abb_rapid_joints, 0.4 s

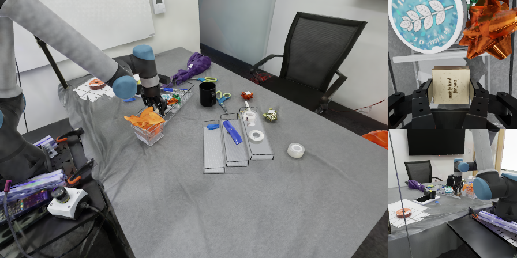R joints -193 -63 118 -146 -90 -36, 534 9 35, 0 0 -100, 39 -92 0, 47. Camera 264 -727 611, 40 62 -67, 81 -58 -6
MoveAbsJ [-193.5,-62.5,118.1,-145.5,-90.2,-36.5], vmax, fine, tool0;
g_MoveTo 46.6;

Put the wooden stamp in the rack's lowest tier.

MoveAbsJ [-193.5,-66.7,117.1,-140.3,-90.2,-36.5], vmax, fine, tool0;
g_MoveTo 6.4;
